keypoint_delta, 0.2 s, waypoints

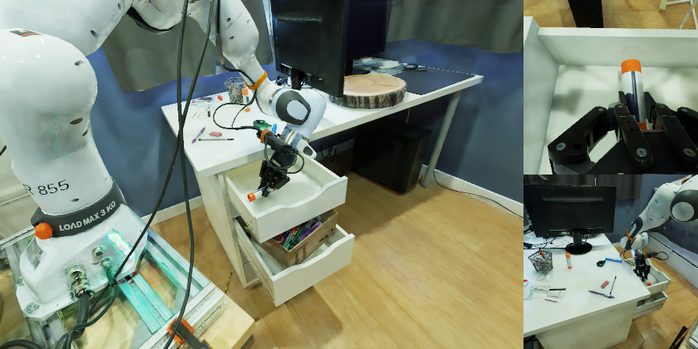R -41 523 664, -56 76 -35, -50 3 87, 27. Camera 432, -5 57 82, 100 9 0

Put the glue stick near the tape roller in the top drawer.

R499518507479500532507497487
